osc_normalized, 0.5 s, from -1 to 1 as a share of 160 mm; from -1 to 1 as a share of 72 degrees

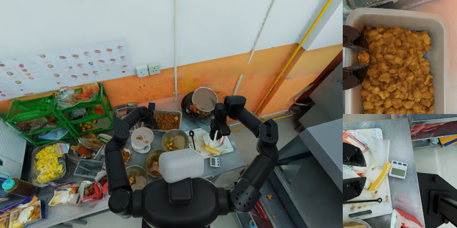R 410 -260 194, -22 -2 -97, -10 99 0, 19. L 599 167 34, 25 -4 -97, -15 -99 0, 25. Camera -114 29 1268, 56 -1 -83, -2 -100 -1

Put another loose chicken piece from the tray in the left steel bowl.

[0.000, 0.000, 0.000, 0.000, 0.000, 0.000, 0.58, -0.294, 0.121, 0.547, -0.023, 0.076, 0.257, 0.56]
